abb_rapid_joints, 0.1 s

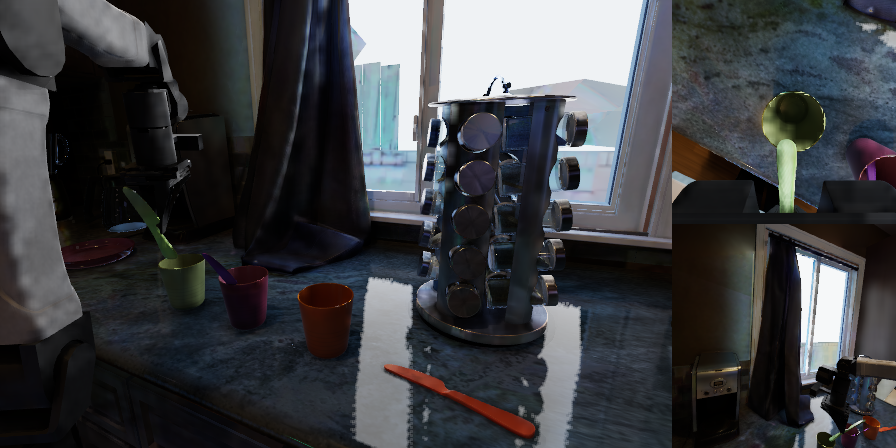R joints 31 96 91 -78 -2 -1, 239 149 165, 9 8 -99, 53 -85 -2, 11. Camera -81 -337 297, 85 46 -26, 47 -88 -2
MoveAbsJ [31.1,96.1,90.6,-78.0,-1.5,-1.0], vmax, fine, tool0;
g_MoveTo 10.8;

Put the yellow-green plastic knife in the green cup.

MoveAbsJ [31.7,94.2,93.2,-77.6,0.0,0.3], vmax, fine, tool0;
g_MoveTo 0.0;
